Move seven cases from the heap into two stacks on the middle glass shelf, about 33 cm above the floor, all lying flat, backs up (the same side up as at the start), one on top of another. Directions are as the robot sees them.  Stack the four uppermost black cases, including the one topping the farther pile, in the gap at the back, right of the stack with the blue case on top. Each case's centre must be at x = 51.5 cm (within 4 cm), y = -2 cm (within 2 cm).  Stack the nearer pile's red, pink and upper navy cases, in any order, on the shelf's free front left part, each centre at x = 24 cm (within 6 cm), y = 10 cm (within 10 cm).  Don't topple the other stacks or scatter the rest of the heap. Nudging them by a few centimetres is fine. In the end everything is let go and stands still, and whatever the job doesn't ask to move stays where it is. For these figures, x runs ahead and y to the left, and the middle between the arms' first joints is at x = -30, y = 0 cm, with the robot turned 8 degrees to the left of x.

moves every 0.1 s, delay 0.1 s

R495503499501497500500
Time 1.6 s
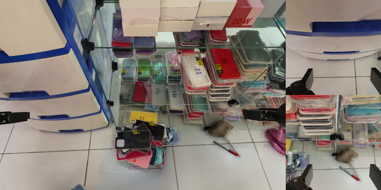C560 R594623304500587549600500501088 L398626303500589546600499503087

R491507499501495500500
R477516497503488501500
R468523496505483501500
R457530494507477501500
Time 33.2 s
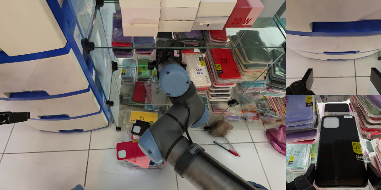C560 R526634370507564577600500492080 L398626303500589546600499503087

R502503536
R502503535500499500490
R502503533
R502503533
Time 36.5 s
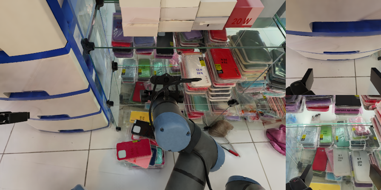C560 R517636332500563577600500500088 L398626303500589546600499503087

R501534447501477501500
R507543460501473501500
R508547467501471501500
R510552477501470500500
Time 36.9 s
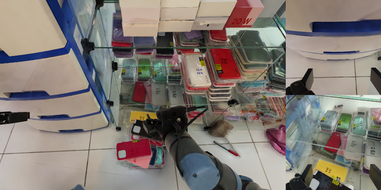C560 R517650314477562575596500529088 L398626303500589546600499503087

R510552481501469500500
R511554487501469500500
R511555488500468500500
R512555491500468499500
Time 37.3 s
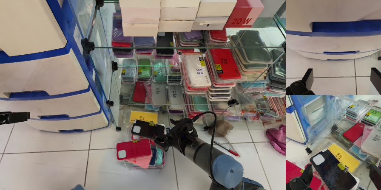C560 R521669307449561560576500565088 L398626303500589546600499503087

R512554493500468499500
R512550497500470499500
R511546499499472499500
R507530501499479499500
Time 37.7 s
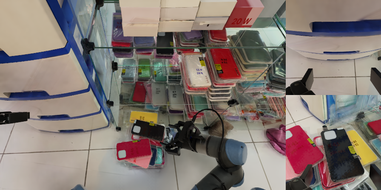C560 R525689305430562536545500589088 L398626303500589546600499503087

R504520501499486499500
R501508501500494500500
R500504501
hold
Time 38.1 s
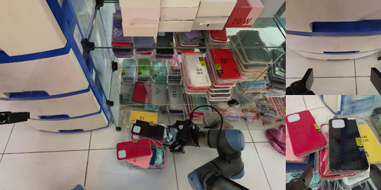C560 R527695305425563523530500595088 L398626303500589546600499503087

hold
hold
R497504504
R495507508500498500500
R490512513500497500500
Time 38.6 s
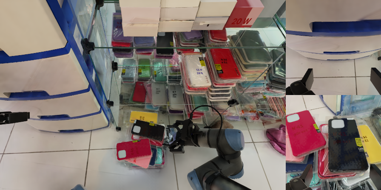C560 R526696306425562523529500596088 L398626303500589546600499503087

R487515517500496500500
R486516514
R486513509
R489510503
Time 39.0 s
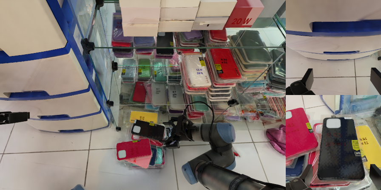C560 R522701311425563520526500597088 L398626303500589546600499503087

R490508503
R495505502
R497501501
R500499500500500500482
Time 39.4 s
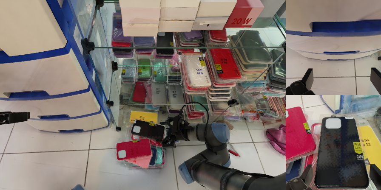C560 R519704312425563520526500597088 L398626303500589546600499503087

R500499500500500500482
R500499500500500500484
R500499500500500500491
R500499500500500500491
